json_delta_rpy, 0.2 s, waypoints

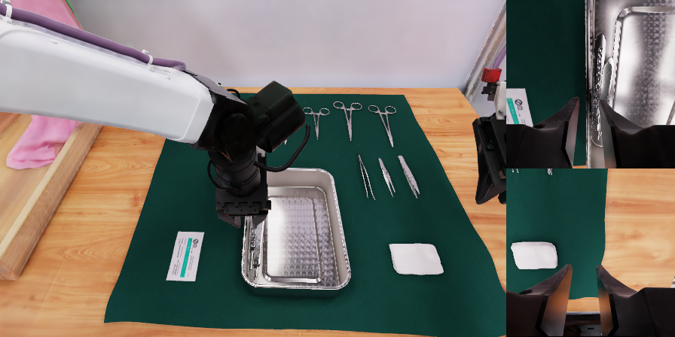R 260 -352 116, 34 -1 -94, 0 -100 1, 28. L 264 14 43, 36 -6 -93, -1 -100 6, 24. Camera -69 -10 494, 71 2 -70, 2 -100 -1

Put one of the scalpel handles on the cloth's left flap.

{"right": {"position": {"x": -6.4, "y": 2.6, "z": 2.4}, "rotation": {"roll": 0.9, "pitch": -0.6, "yaw": 0.9}}, "left": {"position": {"x": 0.1, "y": 0.1, "z": 0.0}}}
